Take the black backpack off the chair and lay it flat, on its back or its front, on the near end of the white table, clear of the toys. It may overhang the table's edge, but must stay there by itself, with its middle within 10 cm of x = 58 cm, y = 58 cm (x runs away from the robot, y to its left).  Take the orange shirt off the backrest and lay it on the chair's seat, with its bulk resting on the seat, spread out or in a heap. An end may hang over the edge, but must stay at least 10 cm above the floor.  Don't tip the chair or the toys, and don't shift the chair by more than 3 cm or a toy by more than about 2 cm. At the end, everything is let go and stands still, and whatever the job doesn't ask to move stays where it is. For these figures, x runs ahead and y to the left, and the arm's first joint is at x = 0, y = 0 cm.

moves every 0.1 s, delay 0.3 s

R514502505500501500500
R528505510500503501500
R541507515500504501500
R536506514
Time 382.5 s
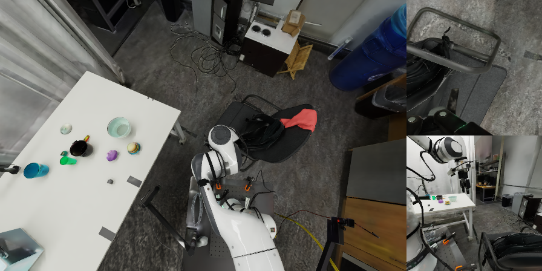C575 R518703286507600505403506524089e539611169

R538507516500502500493
R540507517500502500493
R545507519500502500494
R537506515
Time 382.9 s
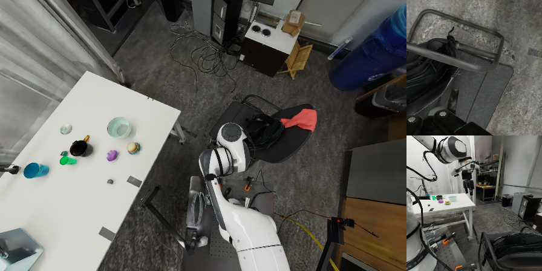C575 R528705290506600504404504529085e539610171

R538506516500501499500
R539506517500502499500
R545505520500502499500
R536503517
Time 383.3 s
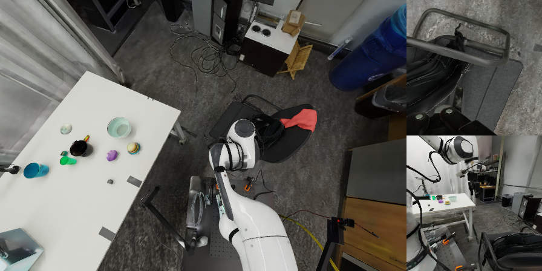C575 R538707293505600504405503532082e540609174

R538503519499502500493
R539503521499502500493
R545504523499502500494
R537503520
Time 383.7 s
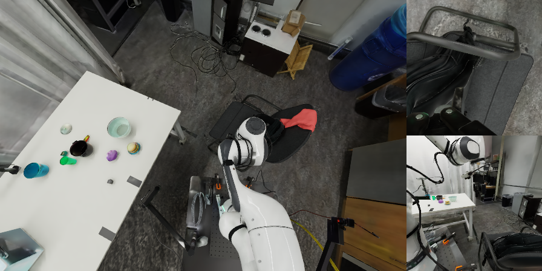C575 R550709296505600503407503536078e541608179

R539503521499502500500
R541503522
R547504523500502500500
R538503520
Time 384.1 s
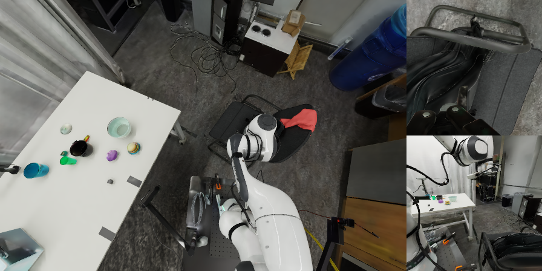C575 R560711300504600502408502539075e542607185

R540504520499502500493
R542504521499502499493
R547504523499502499495
R539503520
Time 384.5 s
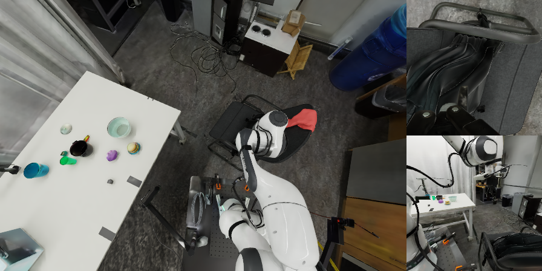C575 R571713303502600502409501542071e545606191

R540504521499501500500
R543504522499502500500
R548505524499503500500
R540504520
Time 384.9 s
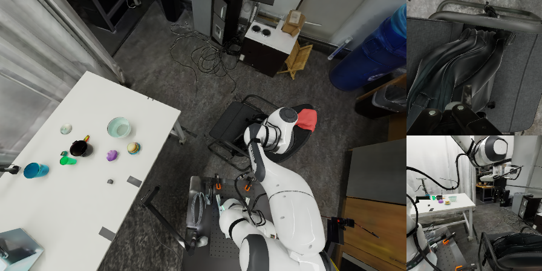C575 R580714307502600502411501545069e547607197

R541505521499501499493
R543505521500501500493
R548505523500502500494
R540503519
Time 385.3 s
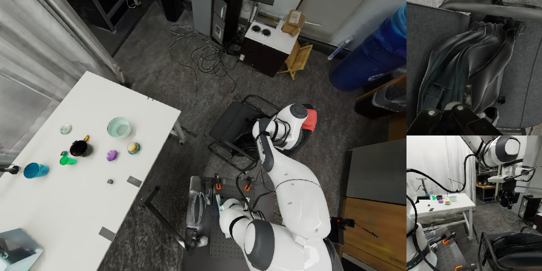C575 R592716311501600501413501549065e551607205

R541504521500502500500
R542505522499502500500
R546505524499503501500
R537504520
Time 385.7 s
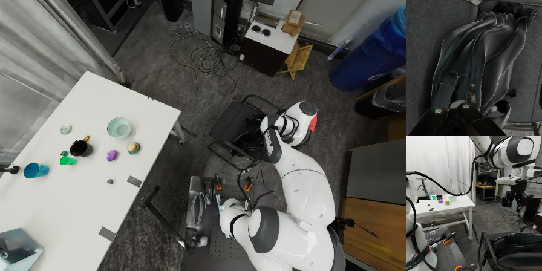C575 R602718314501600501414501551062e555609212

R538508519499501502493
R539510520499501502493
R540511520499502503495
R541517520499502503500
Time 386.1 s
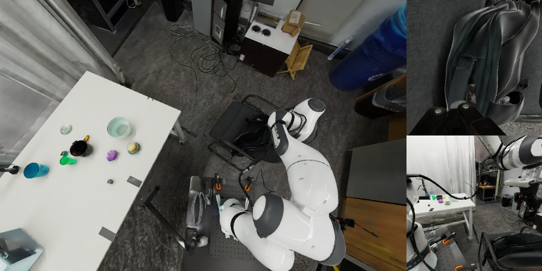C575 R613720318502600500416502554061e559611219

R538521519
R534523518
R524516515
R520514514
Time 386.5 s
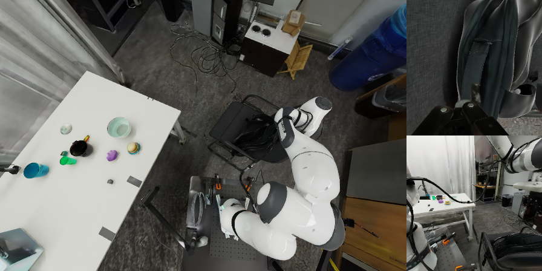C575 R625725322501600500418501557056e565616227

R517511513
R516510513
R516509512
R515508511
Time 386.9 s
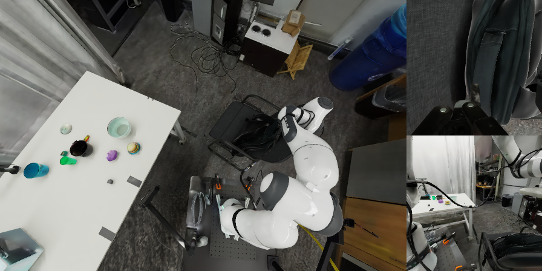C575 R629730324500600498418501557056e568619232

R514507511
R513507510
R513506510
R513506510
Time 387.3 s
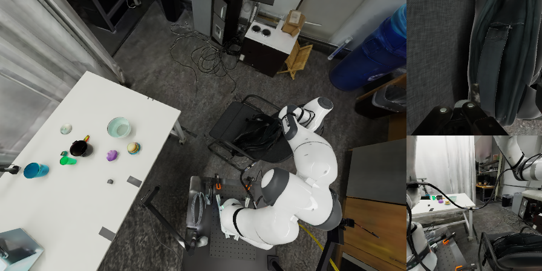C575 R632734325500600498418501557056e570621234

R511504509
R509502509
R508500508
R507499508
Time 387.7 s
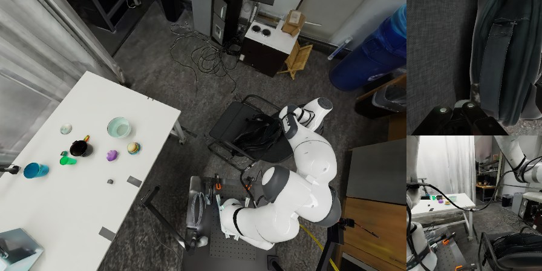C575 R633736325500600498418501557056e571622236

R507498507
R506498507
R506499506
R504500504
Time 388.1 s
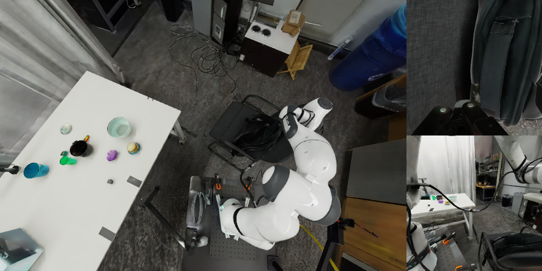C575 R634736326500600499417501556056e572623236

R502501502
hold
hold
hold
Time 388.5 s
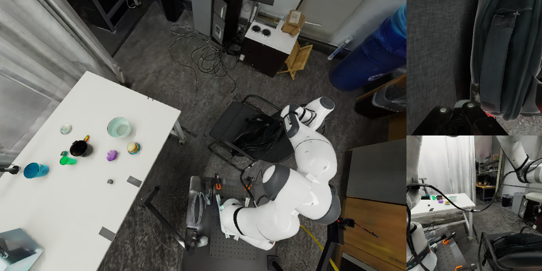C575 R635736328500600500417500556056e572623237

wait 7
R499514498
R499529496
R499533496
R500542495
R500543495
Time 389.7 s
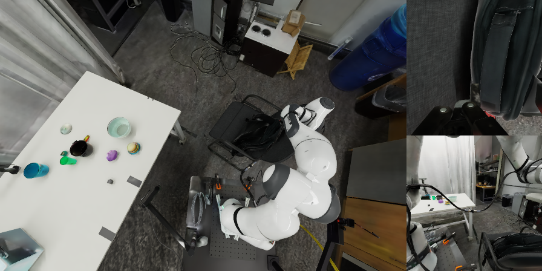C575 R635737328499600499417500556056e573624238

R500539495
R500534496
R500528497
R499523498
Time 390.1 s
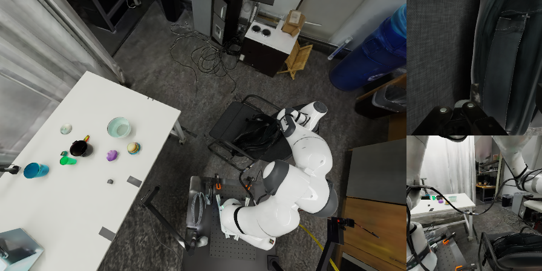C575 R635749327499600499417500556056e574627241

R499517498
R499515498
R499513498
R498513498
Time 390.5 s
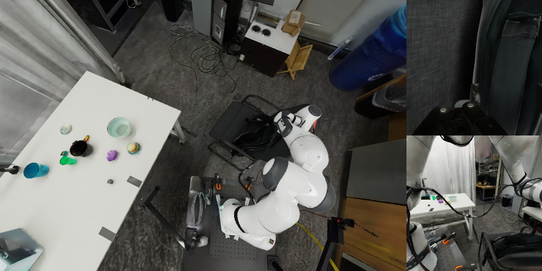C575 R636756326500600498417501556056e576630243

R498513498
R498514499
R498513499
R498510499
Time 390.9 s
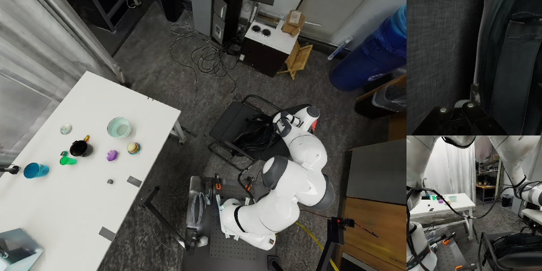C575 R636759326500600498417501556056e576631245

R498507499
R498505499501500499460
R498504499501500499460
R498503498501500500460
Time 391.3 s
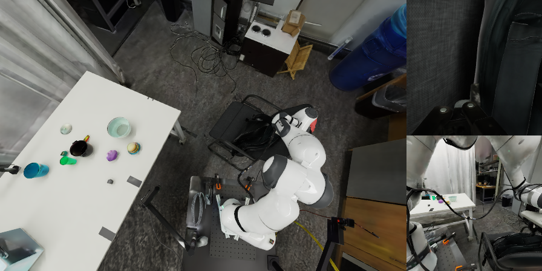C575 R636761326500600498417501556055e577632245

R498502498501500500460
R499501498500500500468
R500500497500500500476
R500500497500500500480
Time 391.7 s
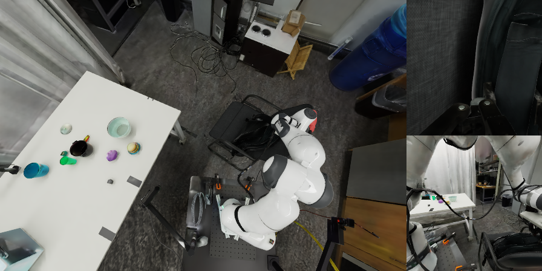C575 R635762326500600500417500556022e577632245

R500500497500500500480
R500500497500500500480
R500500497
R500500497
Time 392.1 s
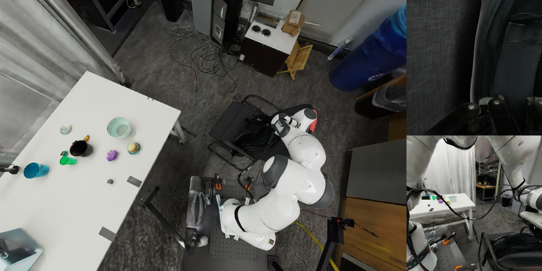C575 R635762326500600500417500556019e577632245

R500500497
R500500497
R500500497
R500500497
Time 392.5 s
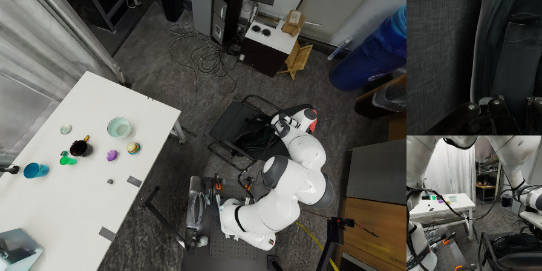C575 R635762326500600500417500556019e577632245

R499500498
R499500498
R499500498
R500500498
R500500498
R499500498
R500500498
R500500498
R500500498
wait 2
R495485501499500499490
R491470504498500498490
R487454507498500498490
R485438512498501497490
R484420519499501496490
R489426520501501495490
R488417525503502495490
R494432525504502496490
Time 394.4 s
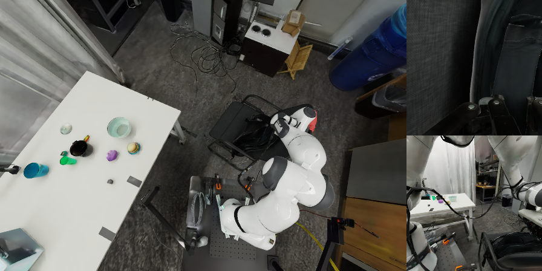C575 R630755324500600494417503555020e574628242

R491424527504503496490
R488414529504503496490
R491424528504502496490
R489414531504502496490
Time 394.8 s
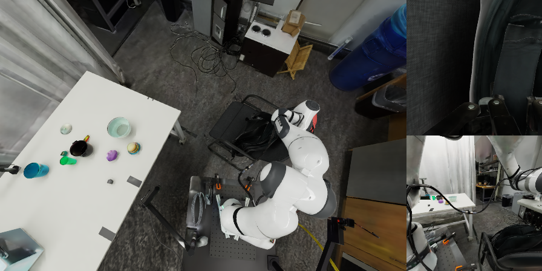C575 R627743325500600494417504555020e570624238

R492430529504502497490
R490421531504503496490
R493435529504502496490
R487426530504503496490
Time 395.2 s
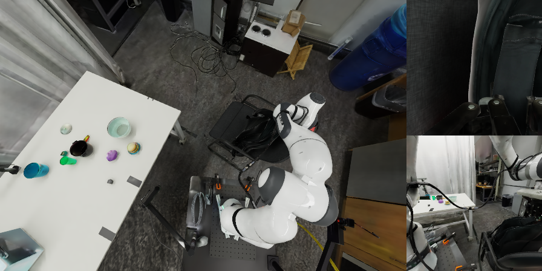C575 R623729328501600494417504555019e567620235

R480416532504503496490
R483426530505502497490
R476420531505502497490
R483435527505502497490
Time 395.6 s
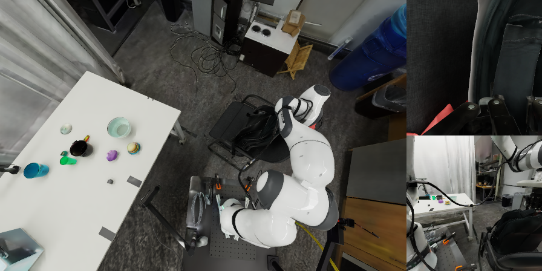C575 R620718330501600492418505556019e565618233

R476430527505503497490
R467426528505503496490
R473434527505503496490
R465428528505502496490
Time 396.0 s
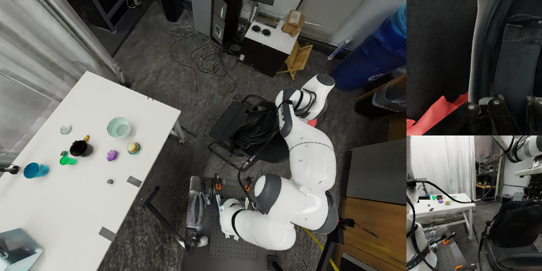C575 R613705332501600492418505557019e562617230

R457427527506503497490
R466437525506503497490
R458434525506503497490
R458438524506503497490
